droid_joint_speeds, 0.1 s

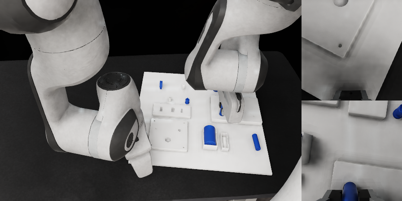R joints 9 25 -9 -138 14 162 -55, 481 -266 48, -1 1 -100, 100 -3 -1, 15. L joints -24 27 -10 -149 -11 181 97, 360 7 18, 4 -12 -99, -96 -29 -1, 0. Camera -121 3 710, 70 -6 -71, -8 -100 0

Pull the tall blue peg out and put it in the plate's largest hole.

[0.13, -0.26, -0.02, -0.10, -0.28, -0.19, 0.16, 1.00, 0.00, 0.00, 0.00, -0.01, 0.00, 0.01, 0.00, 1.00]
